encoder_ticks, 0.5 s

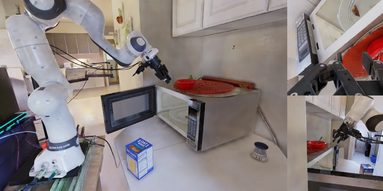R joints 4 -11 19 -134 -36 150 90, 562 203 389, 59 -11 -80, 51 82 27, 40. Camera 287 -615 537, 14 95 -27, 99 -15 -4
2097,1923,2267,528,1637,3754,3069,40

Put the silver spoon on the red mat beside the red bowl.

2100,2125,2261,840,1735,3527,3081,39
